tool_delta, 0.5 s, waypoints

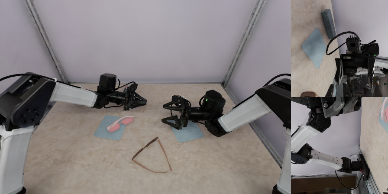R 81 423 393, -100 1 1, 1 100 -2, 79. L -9 437 480, 98 19 -5, 19 -98 -11, 9. Camera 579, 0 64 76, 100 0 0

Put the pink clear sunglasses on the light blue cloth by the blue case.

R500500500500500501499 L495475454547480532513
